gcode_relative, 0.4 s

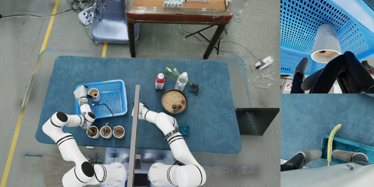R 280 -183 60, -14 18 -97, 16 -97 -20, 21, tips -5 100 115, -19 114 146, -21 81 87, -36 80 73, -52 81 66. L 507 334 114, 40 -47 -78, 77 64 1, 86, tips 5 73 140, 15 149 147, 23 71 93, 31 80 72, 46 87 62. Camera 16 -29 1314, 38 2 -93, 1 -100 -2

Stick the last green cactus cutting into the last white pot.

T1 G91 G1 X0.3 Y-0.1 Z-8.0 A0.0 B0.0 C0.0 S16.8
T2 G91 G1 X-0.5 Y-0.3 Z-8.7 A0.0 B0.0 C0.0 S93.3
